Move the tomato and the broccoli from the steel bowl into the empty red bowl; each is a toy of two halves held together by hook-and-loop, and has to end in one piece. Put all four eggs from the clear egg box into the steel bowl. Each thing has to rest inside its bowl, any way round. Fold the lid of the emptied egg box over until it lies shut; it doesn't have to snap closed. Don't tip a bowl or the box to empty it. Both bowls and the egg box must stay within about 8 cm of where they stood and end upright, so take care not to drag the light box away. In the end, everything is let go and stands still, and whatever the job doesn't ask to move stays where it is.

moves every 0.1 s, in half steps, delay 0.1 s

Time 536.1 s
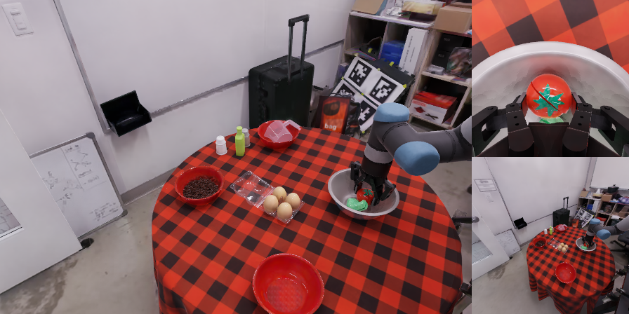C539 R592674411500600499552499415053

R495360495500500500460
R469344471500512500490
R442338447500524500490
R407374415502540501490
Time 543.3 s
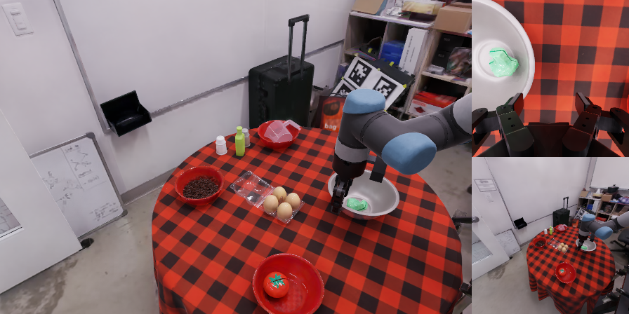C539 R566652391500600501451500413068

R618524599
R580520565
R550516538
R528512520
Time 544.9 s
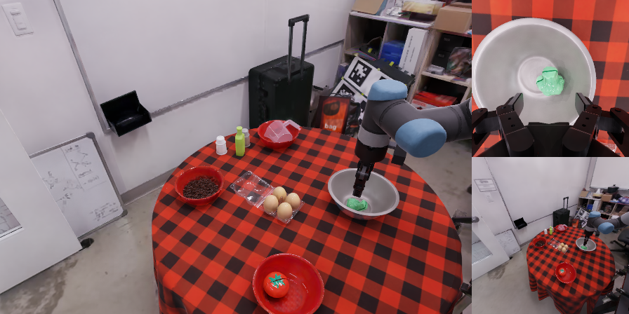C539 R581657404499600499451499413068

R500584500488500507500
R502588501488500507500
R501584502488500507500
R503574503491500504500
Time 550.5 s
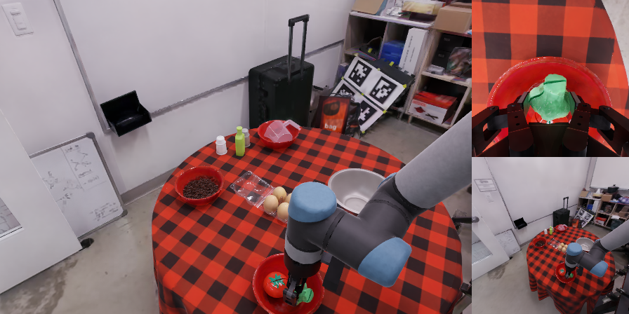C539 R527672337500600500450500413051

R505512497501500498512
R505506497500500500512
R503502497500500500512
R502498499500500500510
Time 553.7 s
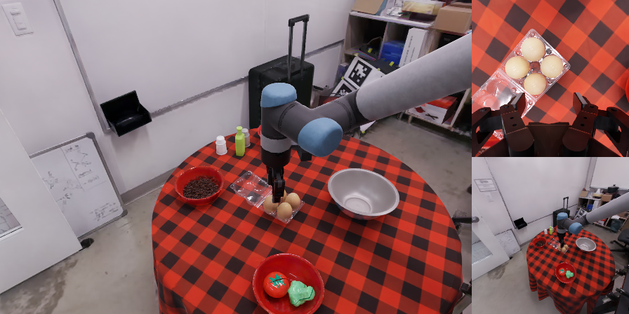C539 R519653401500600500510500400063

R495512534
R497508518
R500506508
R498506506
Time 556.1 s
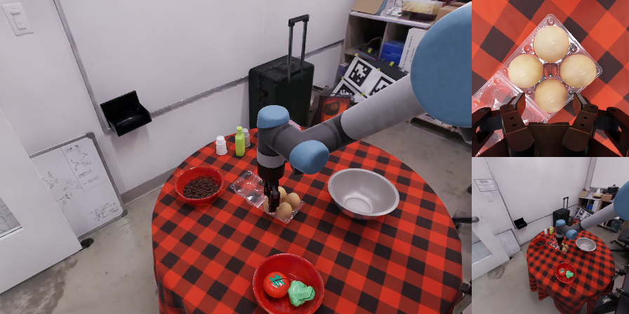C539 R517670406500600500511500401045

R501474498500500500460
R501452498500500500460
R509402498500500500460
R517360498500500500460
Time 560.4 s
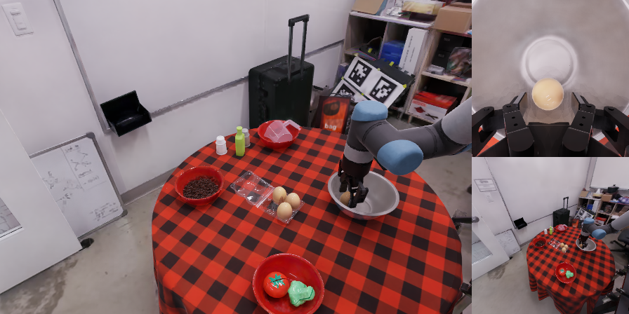C539 R575670406500600500511500401058

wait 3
R499474502
R499450502
R484408500502490501500
R468372497502480501500
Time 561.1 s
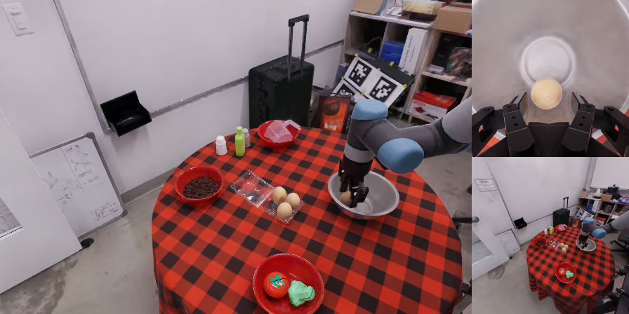C539 R575665406500600499512499401058

R432382490502436501500
R403400484502396501500
R374434476502360501500
R352458472502338501500
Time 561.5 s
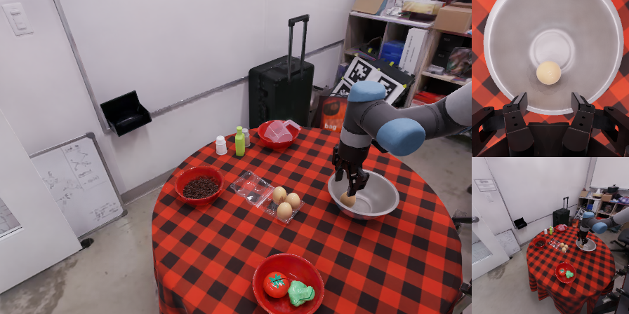C539 R567654405500600499539499408058

R341476469502326501500
R334488469502320501500
R335500467500334500500
R337508468500348500500
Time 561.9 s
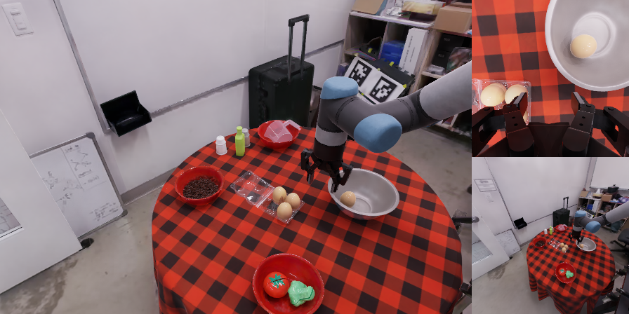C539 R548652401500600500590500457058

R357516471500392500500
R374522474500428500500
R412518480500460500500
R444514487500480500500
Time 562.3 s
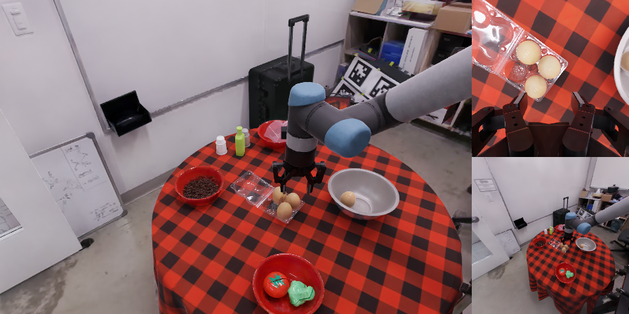C539 R531654397500600500600500500058

R469508494500492500500
R485504496
R492502498
hold
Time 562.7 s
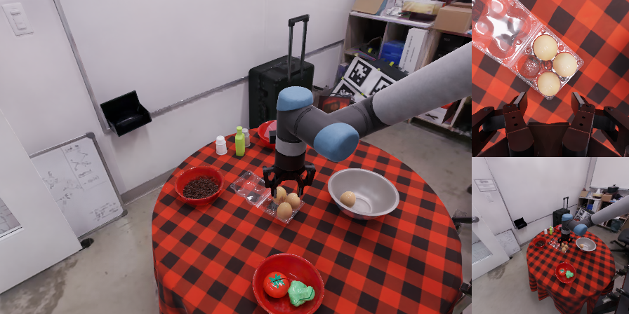C539 R528655397500600500600500503058

hold
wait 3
R502524501
R502548501
R504574501
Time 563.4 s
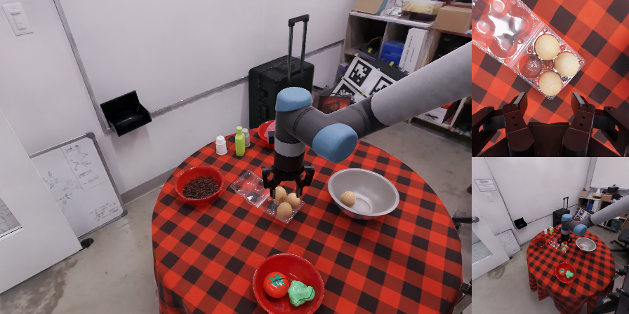C539 R527656397500600500600500503058

R504590499
R504590499
R505584497
R503562497
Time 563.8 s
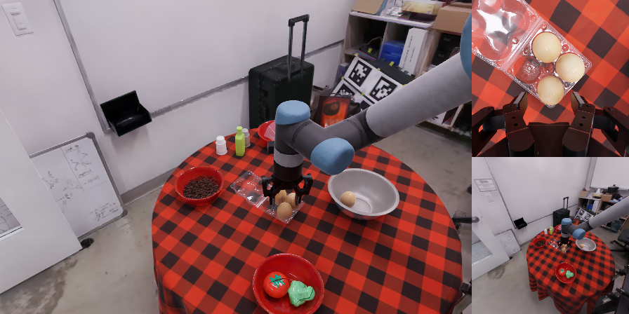C539 R527666397500600500600500502058

R503540497
R503524497
R503512497
R503506497500500500460
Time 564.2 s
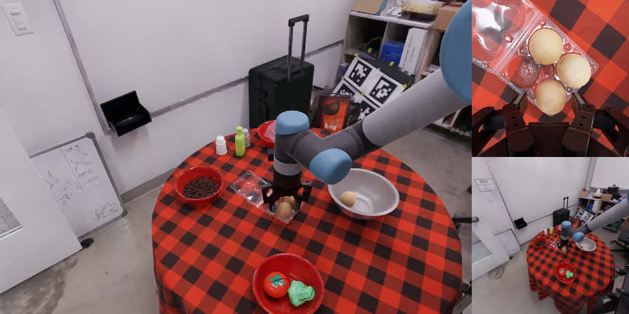C539 R528670397500600500600500502058

R503502497500500500460
R502500499500500500460
R502498499
R502474501500500500460
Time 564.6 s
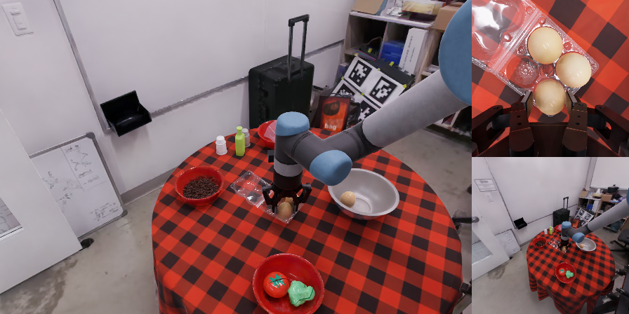C539 R528670397500600500600500502040

R502452501500500500460
R510402501500500500460
R518360501500498500460
R564354501
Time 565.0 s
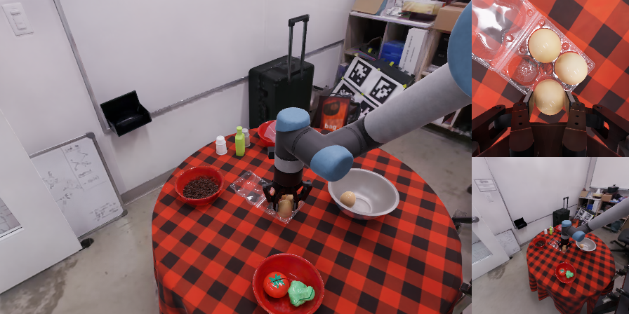C539 R529662396500600500600500502040

R607360502
R655398503
R688432504
R707462502
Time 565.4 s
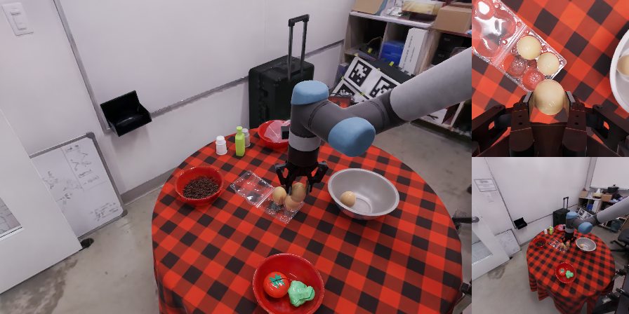C539 R545649397500600500600500503040

R717480503
R717492503
R715500503
R682506502
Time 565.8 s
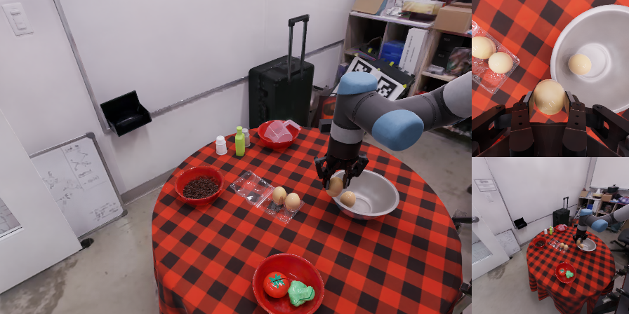C539 R568648398500600499600500503040

R649510501
R599508500
R560504500
R533500501
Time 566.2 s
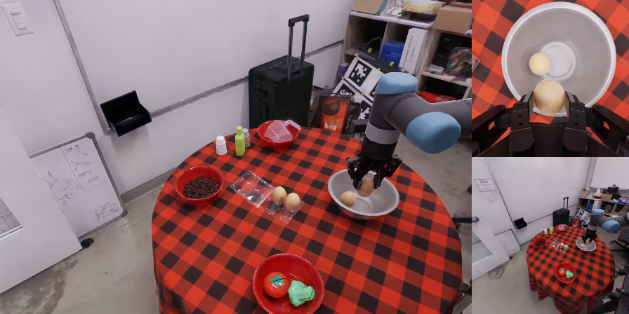C539 R584649398500600499600500503040

R516498500
R506496502
R499496502
R496496501
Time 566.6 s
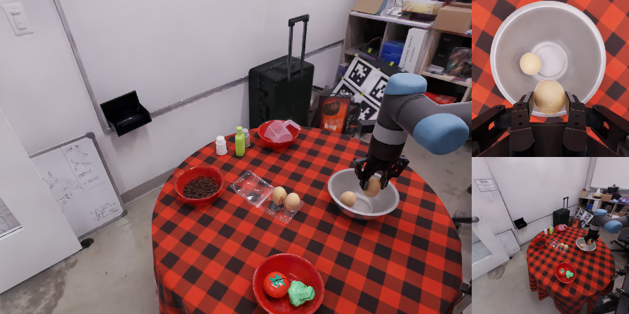C539 R587649398500600500600500503040

R494498500
R494498500
R494500500
R496500501
hold
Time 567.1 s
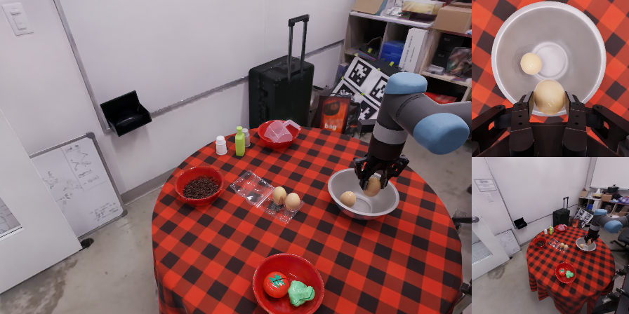C539 R586649397500600500600500503040

hold
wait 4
R514512518
R527522538
R530554543
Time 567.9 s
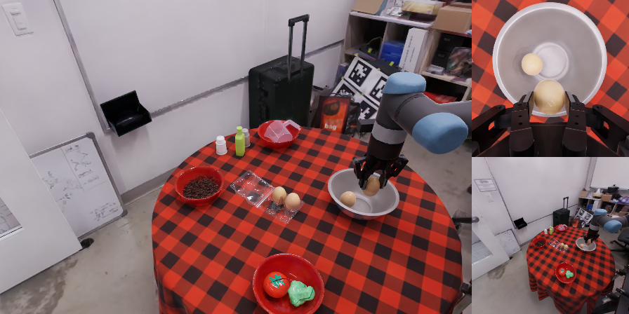C539 R587649399500600500600500503040

R530584541
R521602529
R514608518
R508598510
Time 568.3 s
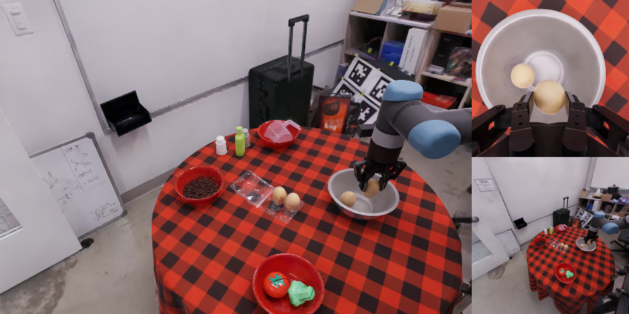C539 R590659403500600500600500503040

R505586505
R503560503
R502538501
R502522501500500500518
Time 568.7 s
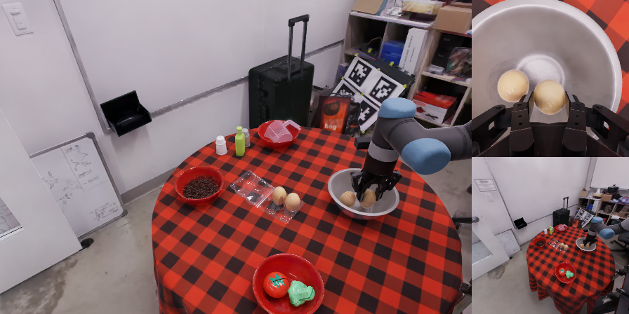C539 R590669404500600500600500503040

R502510501500500500518
R502504501500500500518
R502500501500500500518
R500498500500500500514
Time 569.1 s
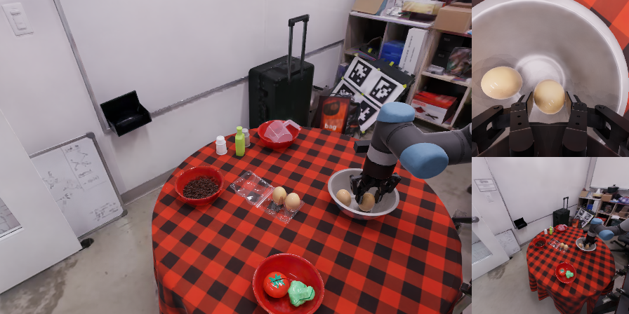C539 R590670404500600500600500503058

hold
hold
hold
hold
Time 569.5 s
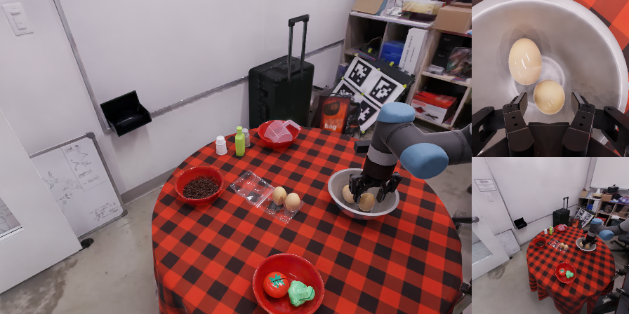C539 R590670404500600500600500503058

hold
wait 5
R500480500
R500460500
R489418501
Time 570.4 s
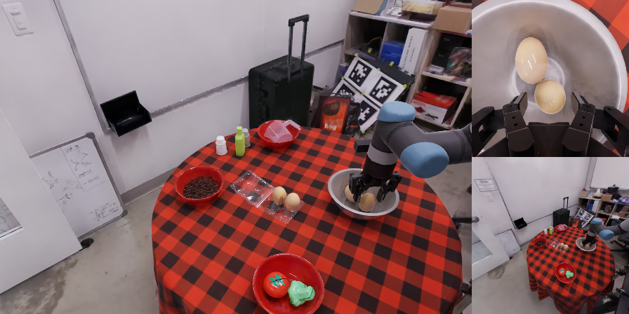C539 R590668404500600500600500503058

R477382500
R448386502500460500500
R420400505500420500500
R386432506500382500500
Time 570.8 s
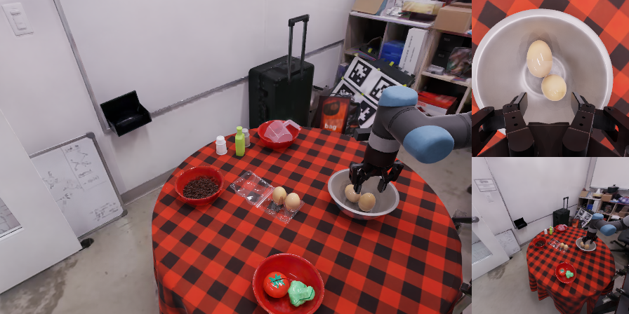C539 R587656404500600500599500511058

R361460508500356500500
R344478509500344500500
R334490509500338500500
R332500508500334500500
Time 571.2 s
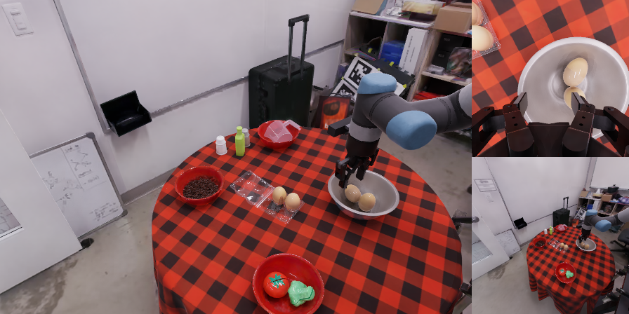C539 R570651405500600500576500565058

R334504509500334500500
R338512508500354500500
R343518507500374500500
R364524506500414500500
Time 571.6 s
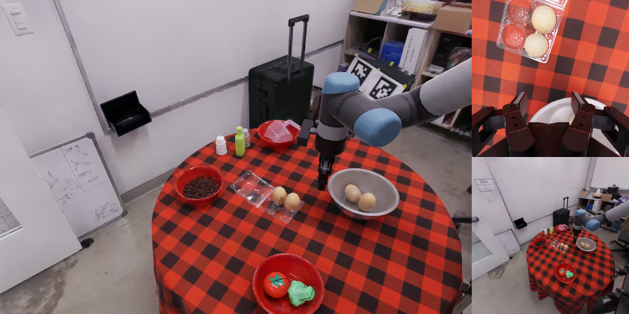C539 R549651406500600500516500599058

R385528504500446500500
R420524503498470499500
R452520501498486499500
R473514501498492499500
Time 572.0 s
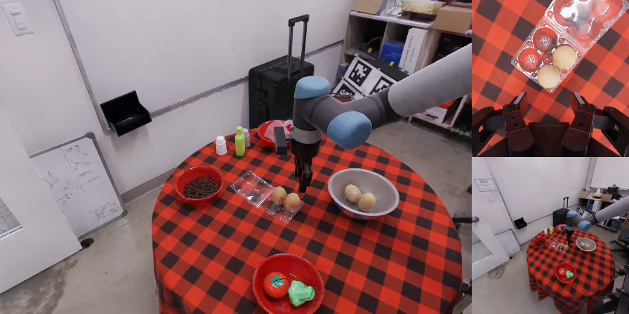C539 R538653407500600500499500600058

R487510501
R494508500
R498508499
R500506500
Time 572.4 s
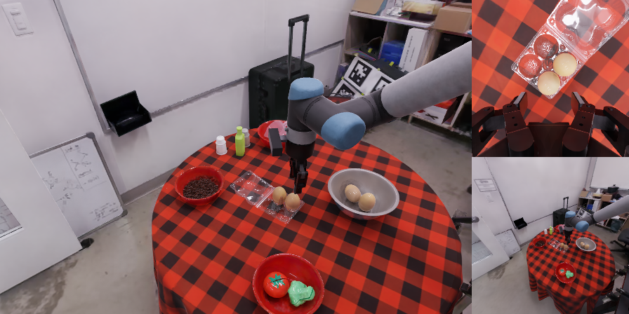C539 R536654407500600500497500600058

R500504500
hold
hold
hold
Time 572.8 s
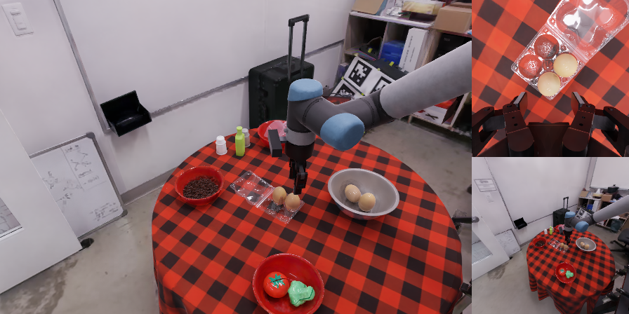C539 R536655407500600499497501600058

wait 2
R502524501
R502548499500502500500
R502572499
R502590499
R503590497
R503584497
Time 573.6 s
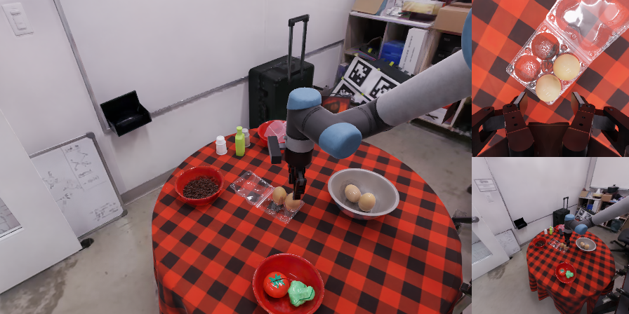C539 R536664407500600500497500600058

R503562497
R503540497
R503524497
R503514497
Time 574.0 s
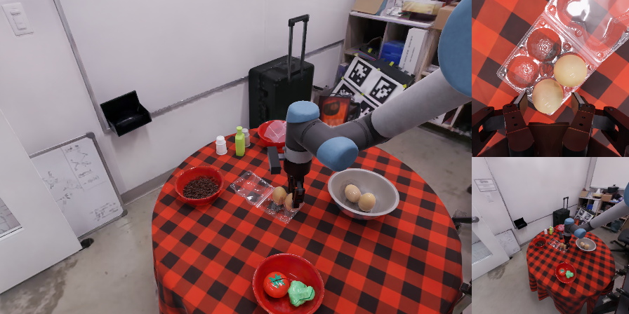C539 R536670407500600500497500600058

R503506497501502498460
R503502497501502498460
R503500497501502498460
R502498499
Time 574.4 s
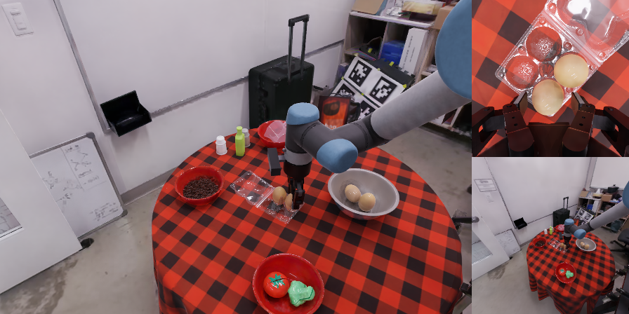C539 R536670407500600500498500600044

R501474498500500500460
R501450498500500500460
R511402499500500500460
R519358499500500500460
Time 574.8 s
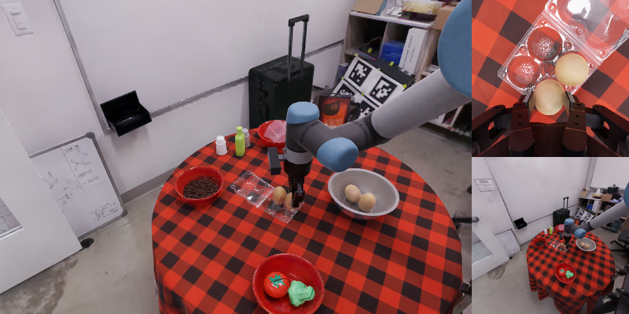C539 R537667407501600500498500600040

R566354499
R612362501
R659398502
R692434503
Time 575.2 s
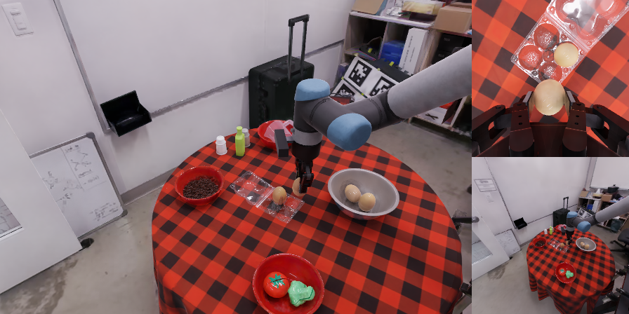C539 R545651407501600499499501600040

R711460502
R722478500
R722492500
R720500500
